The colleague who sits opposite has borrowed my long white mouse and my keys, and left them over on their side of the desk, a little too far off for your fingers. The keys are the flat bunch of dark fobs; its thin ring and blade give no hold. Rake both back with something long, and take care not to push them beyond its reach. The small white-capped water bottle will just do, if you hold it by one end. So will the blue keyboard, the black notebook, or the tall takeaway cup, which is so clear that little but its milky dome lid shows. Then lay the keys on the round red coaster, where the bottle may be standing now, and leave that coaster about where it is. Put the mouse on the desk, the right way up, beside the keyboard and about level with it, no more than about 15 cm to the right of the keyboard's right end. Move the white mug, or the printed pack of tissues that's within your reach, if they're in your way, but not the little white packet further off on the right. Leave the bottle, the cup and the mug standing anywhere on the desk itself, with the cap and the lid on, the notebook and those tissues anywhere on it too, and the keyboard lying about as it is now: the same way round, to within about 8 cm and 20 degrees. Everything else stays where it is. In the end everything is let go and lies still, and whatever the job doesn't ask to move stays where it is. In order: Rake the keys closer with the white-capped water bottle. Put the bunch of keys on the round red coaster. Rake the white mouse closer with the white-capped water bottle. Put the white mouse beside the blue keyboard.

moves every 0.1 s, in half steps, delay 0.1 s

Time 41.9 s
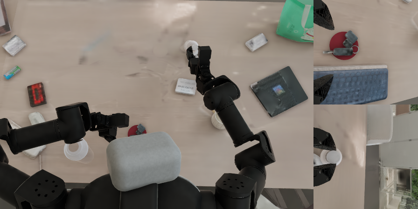C569 R543779426496543590600501505028e579740288 L468801327550586499498500400093e369713288

R518498483498502499490
R523498482
R513498490497502500490
R512500491
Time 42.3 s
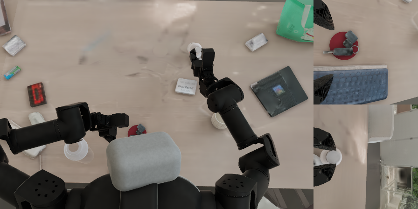C569 R546779423497544590600500503028e582740286 L468801327550586499498500400093e369713288

R510498493
R510498493500502500490
R509498494
R508498493
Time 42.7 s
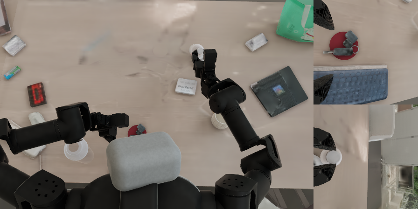C569 R548779421498545589600500502028e584740284 L468801327550586499498500400093e369713288

R509500494498502499490
R508500493
R505498496
hold
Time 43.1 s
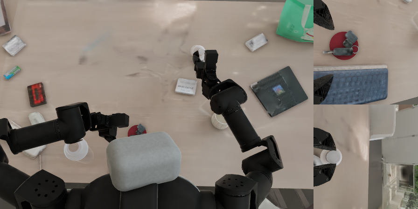C569 R549779420499546589600500501028e585740284 L468801327550586499498500400093e369713288

hold
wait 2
R502500494
R505500486499502502490
R510500480
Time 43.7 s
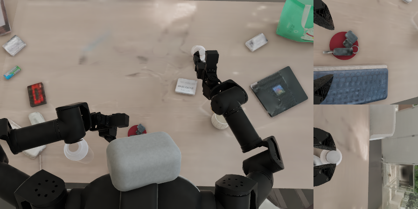C569 R550779419499546589600500501028e585740283 L468801327550586499498500400093e369713288

R511498478497502500490
R516498469496504499490
R518496463496504499490
R520498457
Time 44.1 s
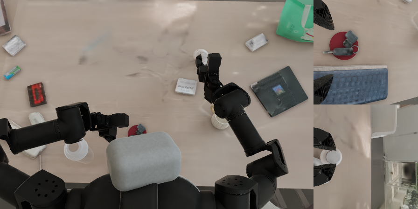C569 R553778413501548588600501499028e589740279 L468801327550586499498500400093e369713288

R521500456498504499490
R521502456
R516500455500504500490
R516500462
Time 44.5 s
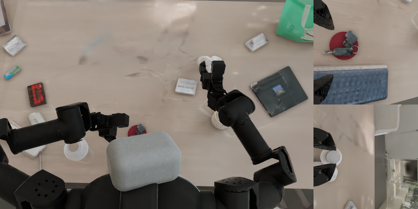C569 R557778404503549587600500496028e594739272 L468801327550586499498500400093e369713288

R511500468500502500490
R499488484
R486476499
R480450507
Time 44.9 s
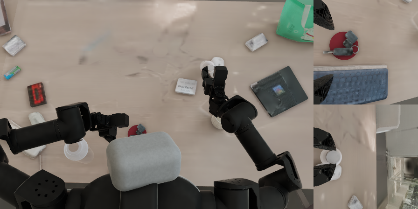C569 R558778399505550587600499495028e596738268 L468801327550586499498500400093e369713288

R481430508
R491448508
R498478506
hold
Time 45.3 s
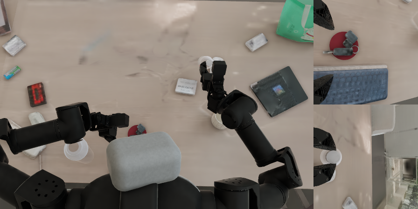C569 R555769400504549587600500495028e596737271 L468801327550586499498500400093e369713288

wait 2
R486500502499498502490e498500506
R449506504494486501490e493496522
R400510503487470500490e486490545
R360508497482458501490e481480566
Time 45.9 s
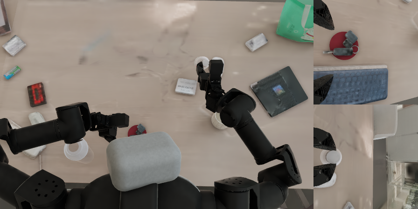C569 R548770400498552585600500502028e595736274 L468801327550586499498500400093e369713288

R337502488481450498490e477468580
R336498469479444494490e474456588
R348498449476440489490e472444591
R377496438475442484490e471434588
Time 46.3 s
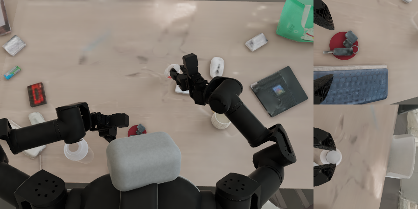C569 R515772393469566568592502540028e591729289 L468801327550586499498500400093e369713288

R410494430477448478490e470426580
R444494431478454476490e474424568
R474494441480464477490e478430553
R495494456486476482490e482446537
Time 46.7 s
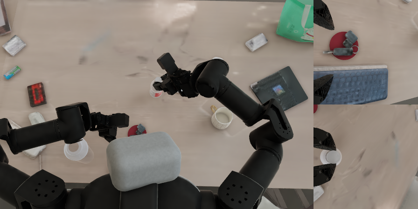C569 R498773377460582541571500570028e586716304 L468801327550586499498500400093e369713288

R501494476494486488490e490466520
R502498491496494495490e496486509
hold
hold
